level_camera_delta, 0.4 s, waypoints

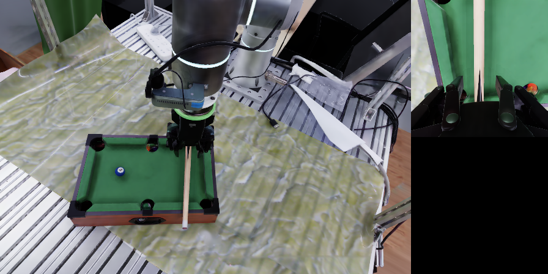R 23 598 394, 0 100 0, -100 0 0, 47. Camera 692, 9 79 60, 99 -11 0

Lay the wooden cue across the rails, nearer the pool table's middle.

R501511502501500500496
